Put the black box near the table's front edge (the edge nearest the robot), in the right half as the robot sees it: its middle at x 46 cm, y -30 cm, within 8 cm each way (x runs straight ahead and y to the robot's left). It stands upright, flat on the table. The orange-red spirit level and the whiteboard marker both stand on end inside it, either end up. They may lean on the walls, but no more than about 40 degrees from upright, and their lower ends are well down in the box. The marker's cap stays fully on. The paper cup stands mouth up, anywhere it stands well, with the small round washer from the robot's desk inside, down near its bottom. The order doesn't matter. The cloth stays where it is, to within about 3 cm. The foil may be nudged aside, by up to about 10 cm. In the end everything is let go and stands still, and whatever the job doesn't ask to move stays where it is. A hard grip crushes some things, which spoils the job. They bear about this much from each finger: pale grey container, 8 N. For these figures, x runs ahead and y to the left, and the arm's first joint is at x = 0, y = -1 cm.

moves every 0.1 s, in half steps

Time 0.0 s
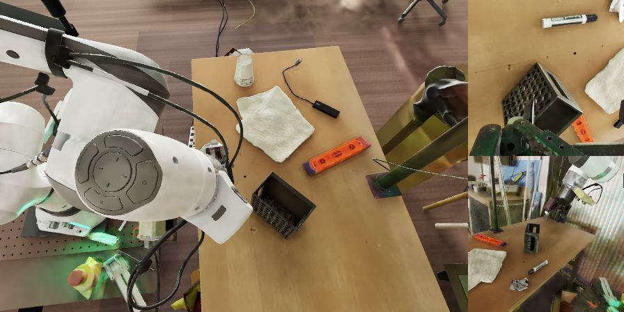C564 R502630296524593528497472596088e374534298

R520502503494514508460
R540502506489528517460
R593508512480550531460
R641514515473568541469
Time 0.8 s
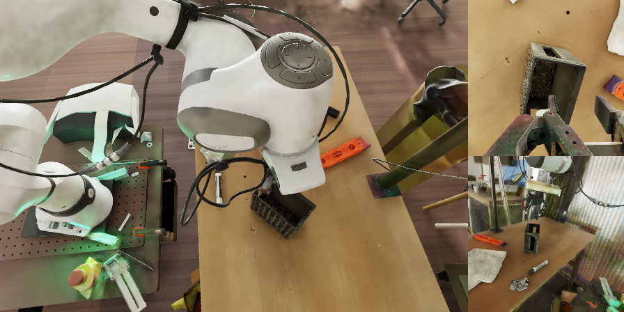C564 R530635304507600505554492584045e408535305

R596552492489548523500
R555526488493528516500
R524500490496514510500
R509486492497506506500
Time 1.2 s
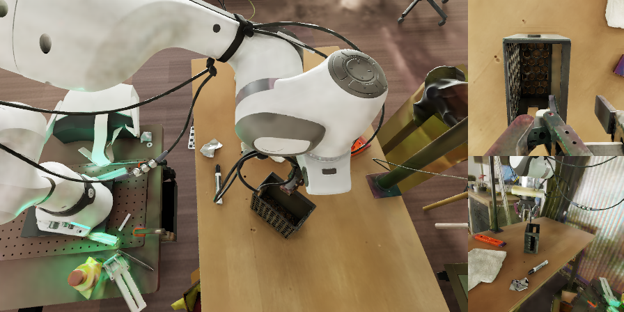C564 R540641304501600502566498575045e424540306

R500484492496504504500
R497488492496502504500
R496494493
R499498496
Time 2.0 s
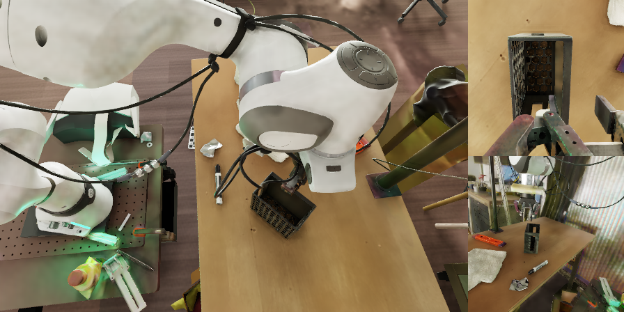C564 R540639303499600500567501574045e424540306

hold
hold
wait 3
R499514499
R497530497
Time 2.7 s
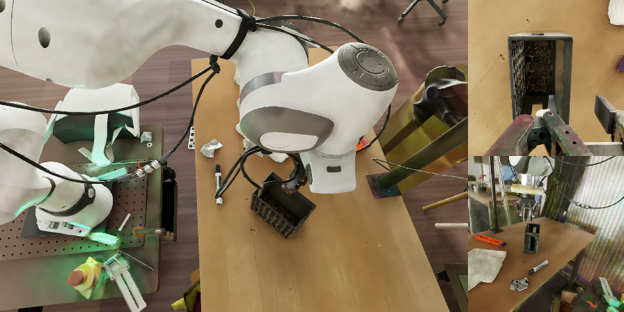C564 R540640302499600500567501574045e425541306

R496556499
R494576497
R496586499
R496586499
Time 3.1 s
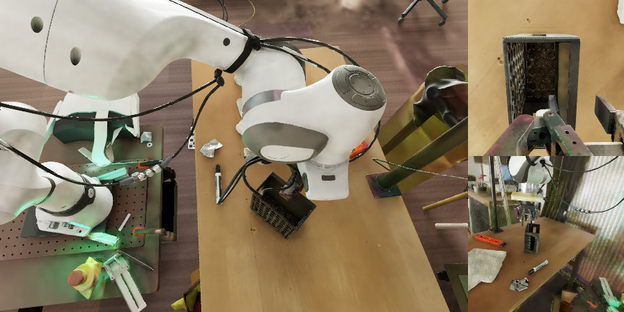C564 R540649302498600499567502574045e428542306

R496566499
R496544501
R496522501
R496508501503500494500
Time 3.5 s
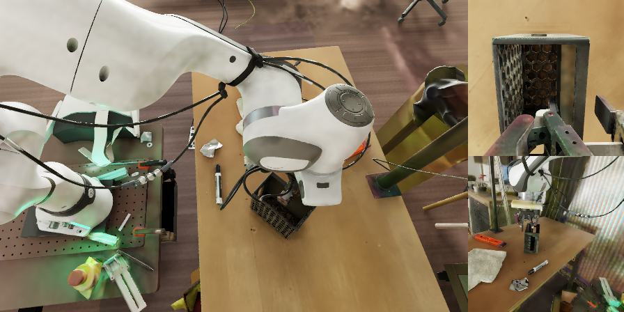C564 R540656302497600499567503574045e431544306

R496502501503500494460
R494502503503500494460
R494502503503498494460
R494502503503498494467
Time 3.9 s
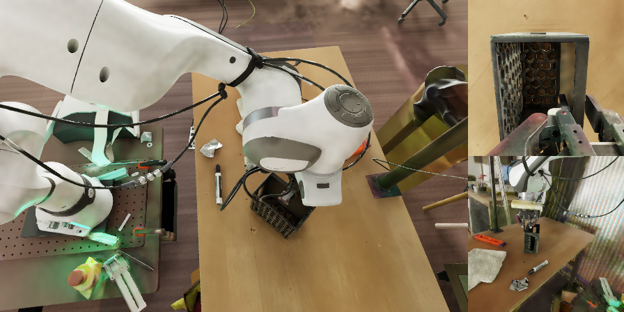C564 R540657302498600499568502574020e431544306

R492502503503498497476
R489498503503498497485
R490498504501500499488
R490498504503500500488
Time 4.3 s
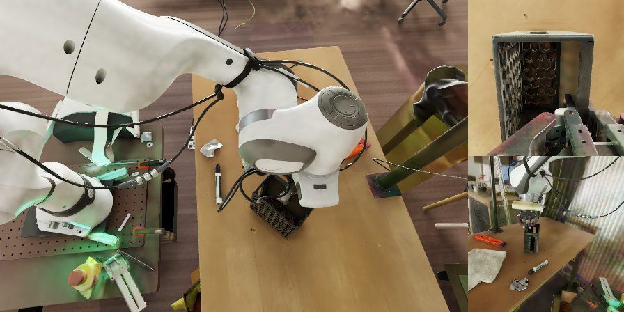C564 R540657302500600499567501574012e430543306

R493498504503500500488
R497498503
hold
R501498501
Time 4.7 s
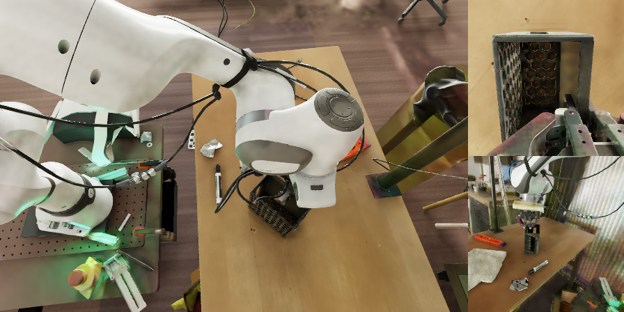C564 R539657302500600500567500574012e429543306

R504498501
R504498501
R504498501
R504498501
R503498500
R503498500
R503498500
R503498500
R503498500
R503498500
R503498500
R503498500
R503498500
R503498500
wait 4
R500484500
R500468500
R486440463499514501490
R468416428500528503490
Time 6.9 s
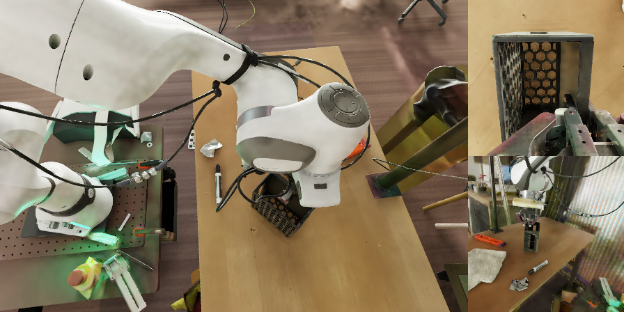C564 R540653300501600500569499573012e427542306

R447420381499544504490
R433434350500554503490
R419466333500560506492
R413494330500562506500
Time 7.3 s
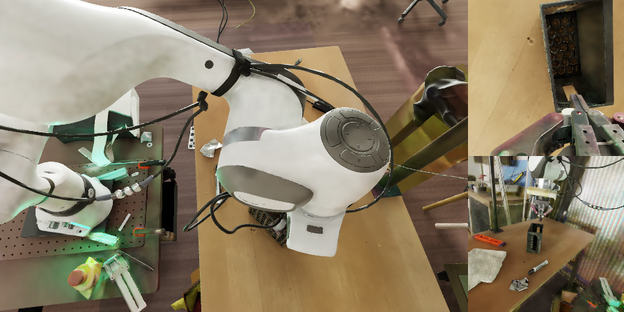C564 R534641278502600500584498554000e420539302

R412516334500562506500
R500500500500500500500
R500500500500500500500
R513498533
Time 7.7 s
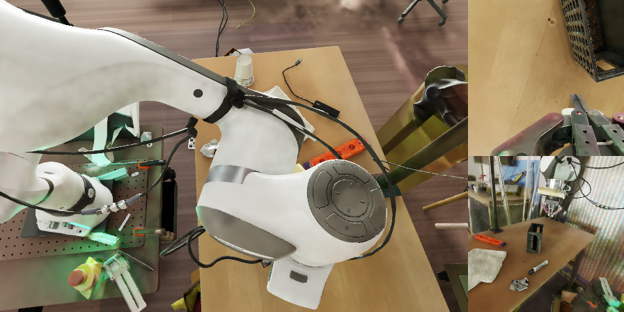C564 R530640267502600500589498545000e418538300

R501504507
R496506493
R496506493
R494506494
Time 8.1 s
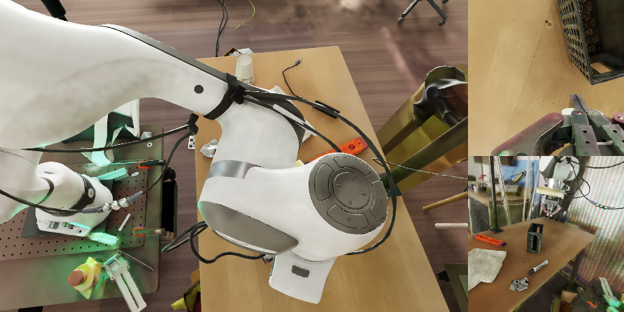C564 R530640268502600500589498545000e418538300

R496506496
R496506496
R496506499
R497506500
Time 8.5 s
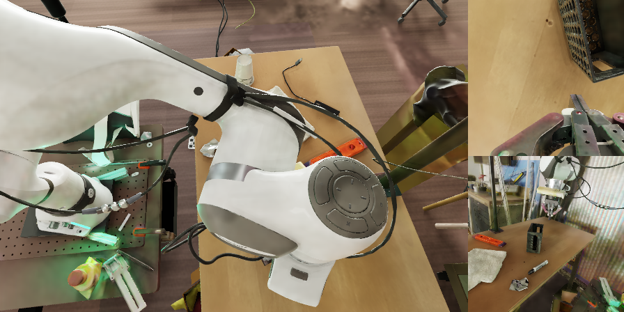C564 R530640267502600500590498544000e418538300

R497506503
R497506503
R497506503
R497504500
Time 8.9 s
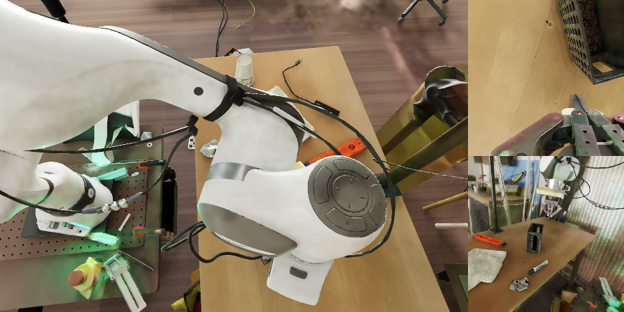C564 R530641267502600500590499543000e418538300

hold
hold
hold
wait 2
R510492530499490501540
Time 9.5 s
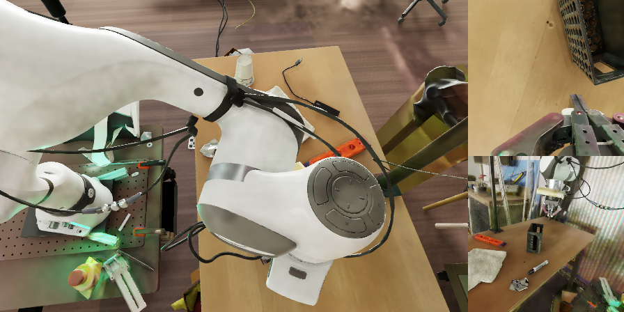C564 R529641268501600500590499543001e419538300

R518484561499480501540
R532474615500468503540
R540466651499458504534
R540480646499458504525
